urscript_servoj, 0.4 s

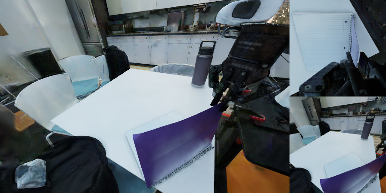R joints 15 -13 29 -162 22 164 -28, 320 276 205, 17 16 -97, -78 63 -3, 21. Camera 392 548 400, 39 -71 -59, -90 -43 -7
servoj([0.2696, -0.2183, 0.5122, -2.8296, 0.3873, 2.8613, -0.4926])
rq_move(195)

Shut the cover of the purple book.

servoj([0.1107, -0.0174, 0.4555, -2.6892, 0.1438, 2.7803, -0.4865])
rq_move(114)
